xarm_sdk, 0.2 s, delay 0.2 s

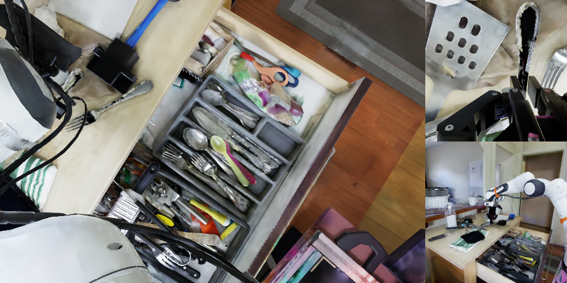R 713 -81 60, -1 11 -99, -99 -12 0, 16. Camera 411 -227 750, 2 -1 -100, -75 -66 -1
arm.set_servo_cartesian([713.5, -81.1, 60.4, 180.0, 6.4, -83.1])
arm.set_gripper_position(159)

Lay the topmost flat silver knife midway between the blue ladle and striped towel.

arm.set_servo_cartesian([709.4, -81.7, 45.9, 179.8, 6.3, -83.2])
arm.set_gripper_position(0)
